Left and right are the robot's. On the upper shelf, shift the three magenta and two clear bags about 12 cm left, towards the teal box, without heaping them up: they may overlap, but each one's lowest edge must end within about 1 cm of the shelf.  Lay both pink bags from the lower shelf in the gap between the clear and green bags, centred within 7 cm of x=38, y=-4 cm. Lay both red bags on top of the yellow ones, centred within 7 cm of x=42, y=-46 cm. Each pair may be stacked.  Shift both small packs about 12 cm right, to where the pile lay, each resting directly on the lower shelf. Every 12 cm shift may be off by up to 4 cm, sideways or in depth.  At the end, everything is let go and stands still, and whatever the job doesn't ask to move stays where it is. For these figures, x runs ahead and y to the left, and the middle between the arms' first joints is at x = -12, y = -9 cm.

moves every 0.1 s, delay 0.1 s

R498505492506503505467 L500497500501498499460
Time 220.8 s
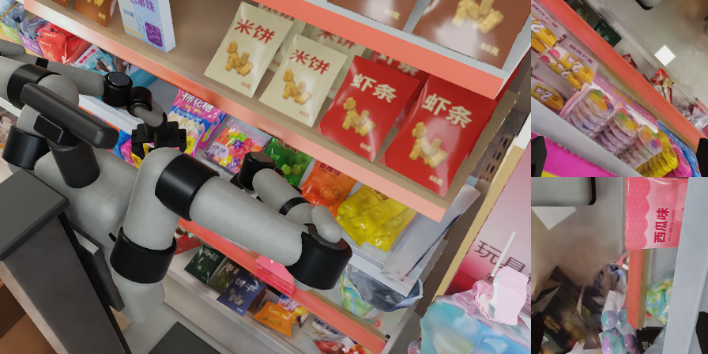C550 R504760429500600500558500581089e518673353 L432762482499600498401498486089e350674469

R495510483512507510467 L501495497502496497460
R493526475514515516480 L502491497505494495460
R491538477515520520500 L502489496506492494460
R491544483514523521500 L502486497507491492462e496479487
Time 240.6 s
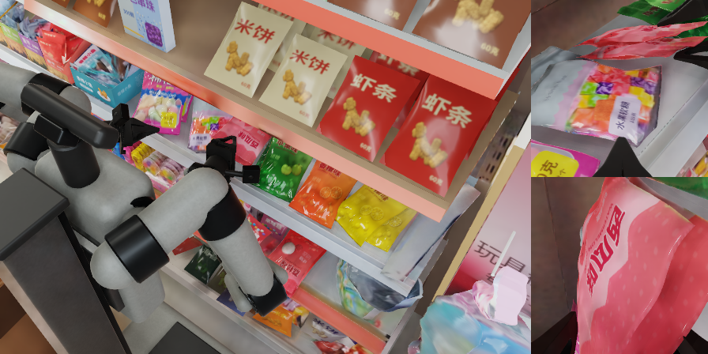C550 R477756488532525591492597476050e498737373 L431746493594521527519534408000e343671462

R492500463504498499500e514484475
R502503454508496497500e518475457
R515506447510494495500
R524515442510496495500
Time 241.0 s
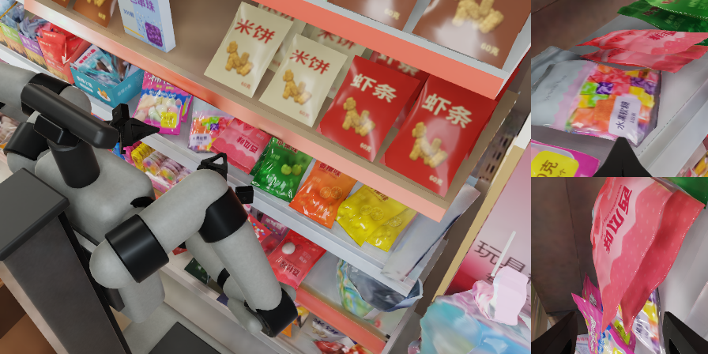C550 R474756472526514595496599487050e502731359 L431746493594521527519534408000e343671462

R523524440508497497500
R525532446506501498500
R528536452504505498500
R527540458503506498500
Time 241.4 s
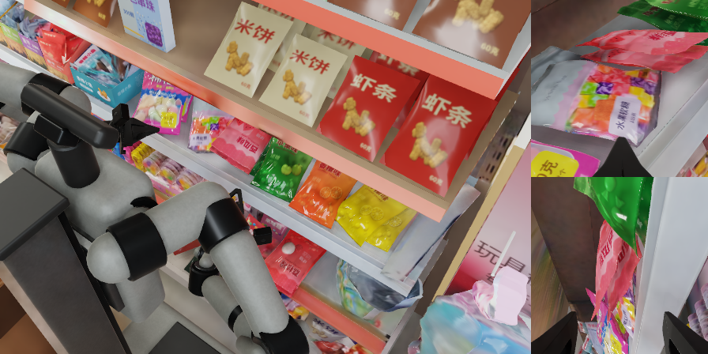C550 R484764450525500597500600500050e505719339 L431746493594521527519534408000e343671462

R526545458501507499500
R522548464501507500500
R517551469501507500500
R511556476499507500500
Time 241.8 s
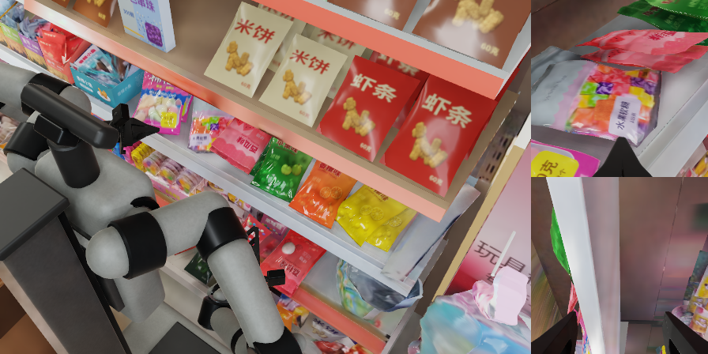C550 R495783435534497594502600503050e502720335 L431746493594521527519534408000e343671462

R505557483499506501500
R501558489499506502500e462540497
R500559491498506502500e456541499
R494561490497506503500
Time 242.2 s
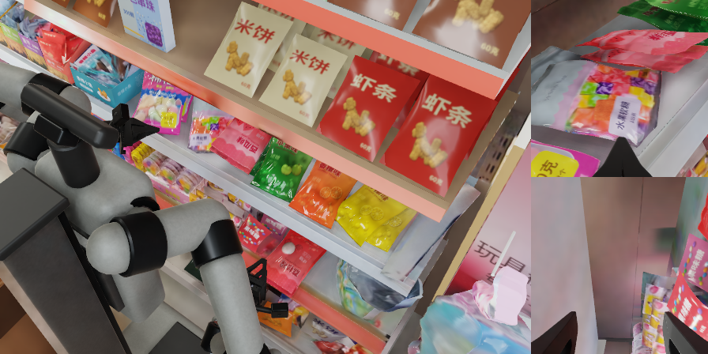C550 R500806428543498590502600501050e492733335 L431746493594521527519534408000e343671462

R492563489497505504500
R496553493499505502500
R501544497499505500500e464528523
R501521504e476517513
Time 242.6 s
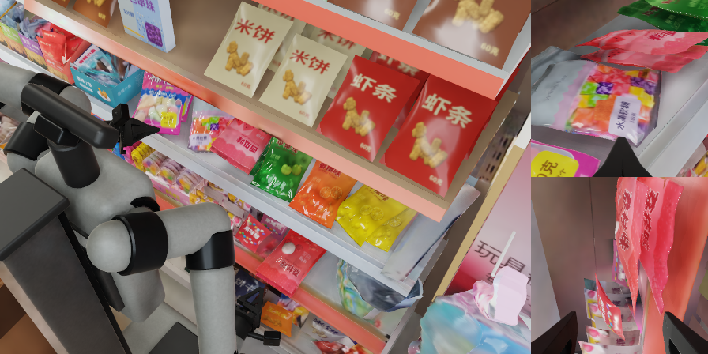C550 R498832421548506587498600494050e478746340 L431746493594521527519534408000e343671462

R498505504
R496500503
R497499502
R497499503
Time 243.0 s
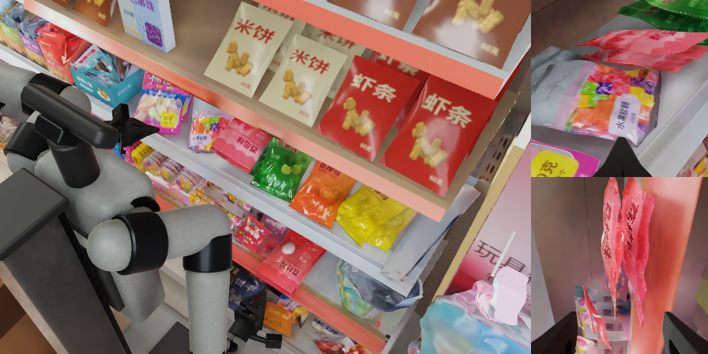C550 R499835422550505586499600495050e473749343 L431746493594521527519534408000e343671462

R497499502
R498499502
R499499502
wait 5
R506502508500499500500
R512503517500498500500
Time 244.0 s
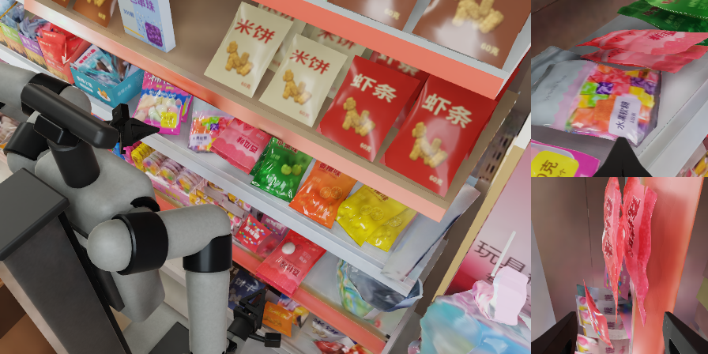C550 R498835422550505586498600495050e473749344 L431746493594521527519534408000e343671462

R520503526501497500500
R526502531501496499500
R525501527
R523499522e502504517
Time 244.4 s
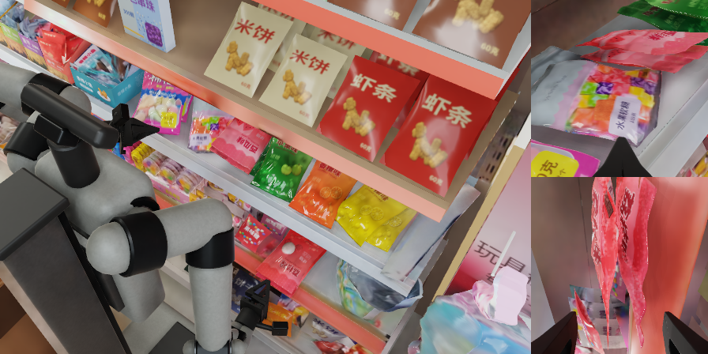C550 R503837432545506589497600495050e475751351 L431746493594521527519534408000e343671462

R517500517e500504513
R513501513
R507502506
R506500503
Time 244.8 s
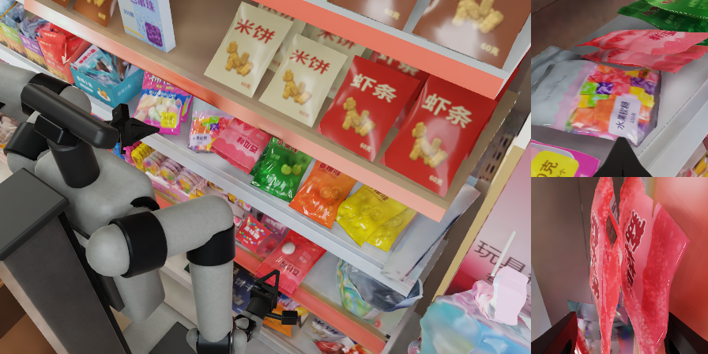C550 R508836439546505589497600496050e476752356 L431746493594521527519534408000e343671462

R505500499
R504501498
R504501498
R504501498
R504500499
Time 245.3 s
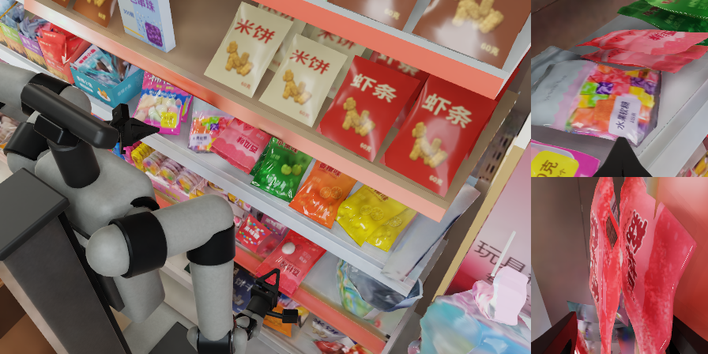C550 R508837439545505589497600496050e476752357 L431746493594521527519534408000e343671462

R503499500
R502500499
R501500499
hold
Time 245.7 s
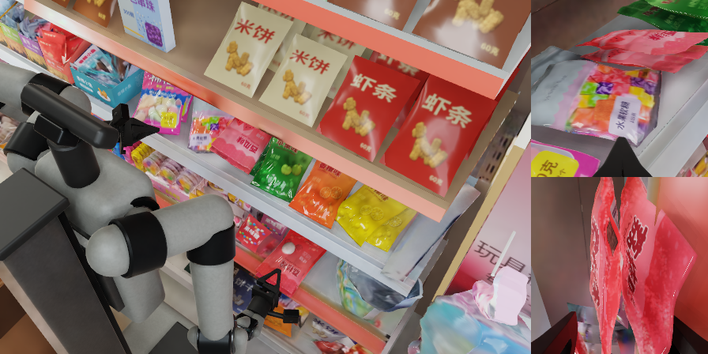C550 R509836439546505589498600496050e476752357 L431746493594521527519534408000e343671462

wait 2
R500500500500499500460
R500500500500499500460
R501500500500499500465
R500500500500500500485
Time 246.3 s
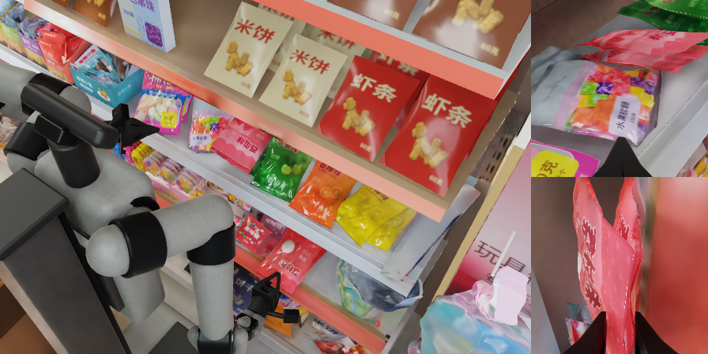C550 R509836439545505589497600496012e476752357 L431746493594521527519534408000e343671462

R500500499500500500493
R500500499500500500494
R500500499500500500494
R500500499500500500494
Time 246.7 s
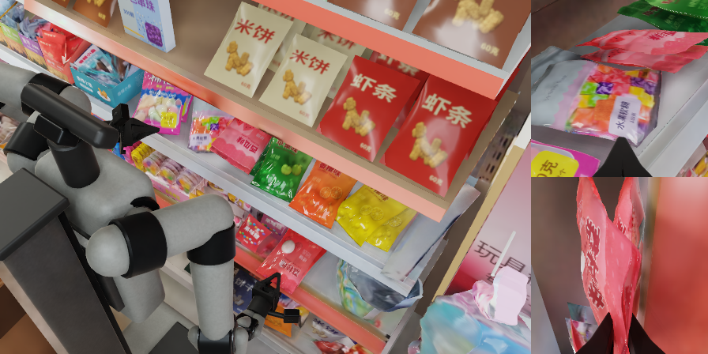C550 R509836439545505589497600496007e476752357 L431746493594521527519534408000e343671462

hold
hold
hold
hold
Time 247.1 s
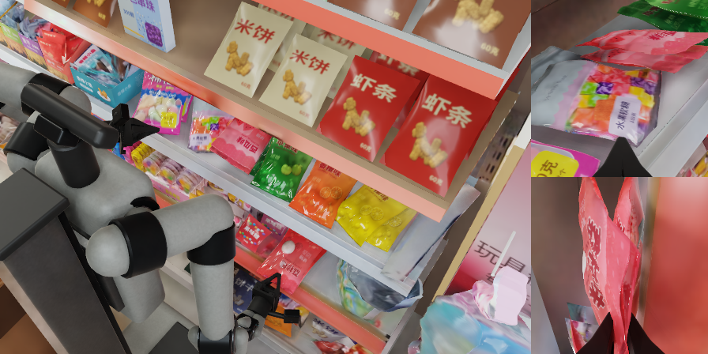C550 R509837439545505589497600496007e477752357 L431746493594521527519534408000e343671462

hold
hold
R496494493502500498495
R491488487504501497495
R483478471508503494495
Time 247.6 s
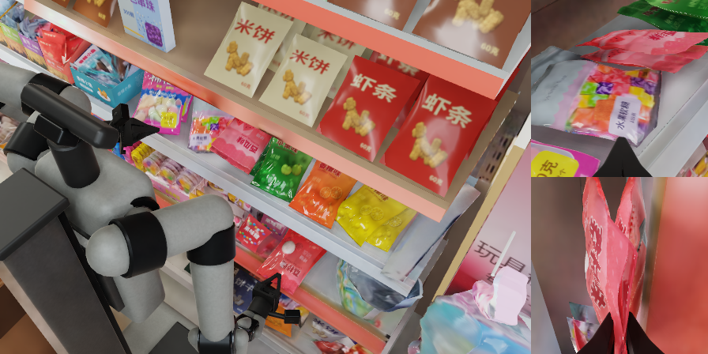C550 R509835438545503589499600497006e476752355 L431746493594521527519534408000e343671462

R476472459510504493500
R471471452511505492500
R472471450511505492500
R473468453512505492496
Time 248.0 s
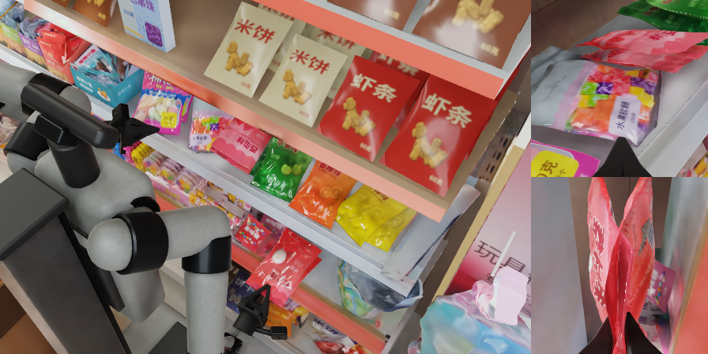C550 R502825424549488586509599509005e472750342 L431746493594521527519534408000e343671462

R478465453511506491496e476488466
R482458459511507490496e478485467
R481452465511506490496
R485446477511506490496
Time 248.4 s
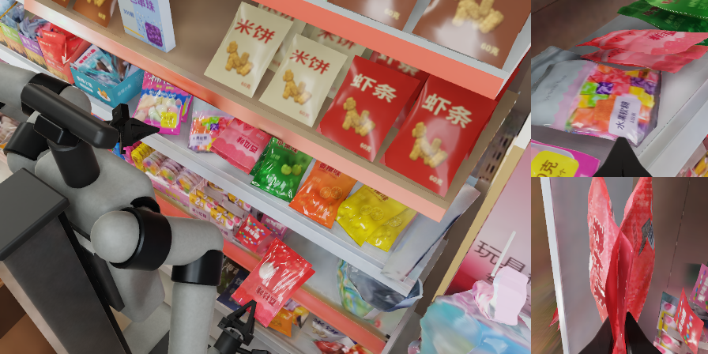C550 R492809404553466578524594525005e463744327 L431746493594521527519534408000e343671462

R494441485509507489496
R500438495508507489496
R504438501507507490496
R514444511503507492496
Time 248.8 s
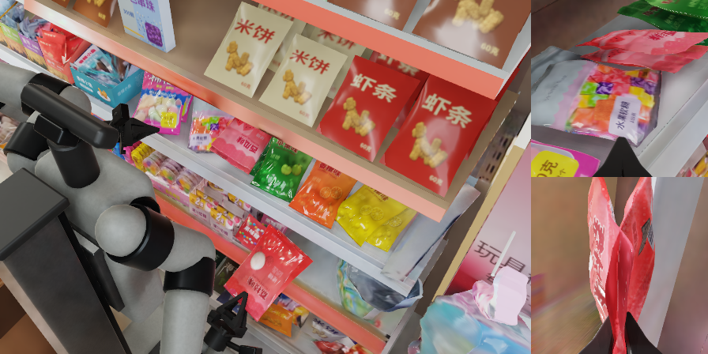C550 R489785400554450567540586532005e462736318 L431746493594521527519534408000e343671462

R521449520501506494496
R530456528497507496496
R535460532495508496496
R539460535496507496496
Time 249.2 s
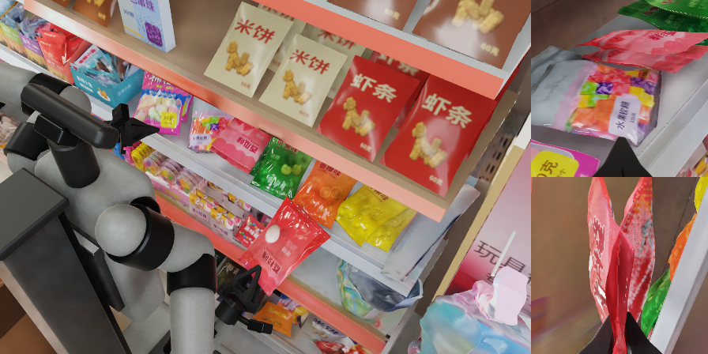C550 R499767408558448563549584524005e471732317 L431746493594521527519534408000e343671462

R538459534497506497496
R543462529496505500496e545489517
R547464525496503502496e549480515
R553468520495500505496
